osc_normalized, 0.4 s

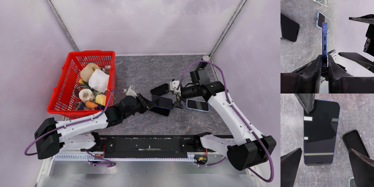R 220 -125 214, 10 83 -55, 98 1 19, 83. L 195 -34 195, 61 -70 -38, 4 -45 89, 8. Camera -109 17 851, 49 3 -87, 1 -100 -3

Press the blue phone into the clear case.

[-0.040, 0.017, -0.024, 0.019, 0.001, -0.008, -1.00, 0.000, 0.000, 0.000, 0.000, 0.000, 0.000, 1.00]
